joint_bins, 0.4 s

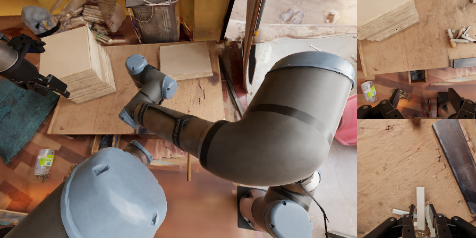R joints -28 -122 -89 -59 90 172, 424 220 64, 0 0 -100, -94 34 0, 31. L joints -35 -68 -108 -94 90 54, 297 502 331, -1 0 -100, 2 -100 0, 88. Camera 81 -4 767, 36 11 -93, 13 -99 -7

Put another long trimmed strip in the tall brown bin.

128 128 124 132 128 128 90 128 128 128 128 128 128 255
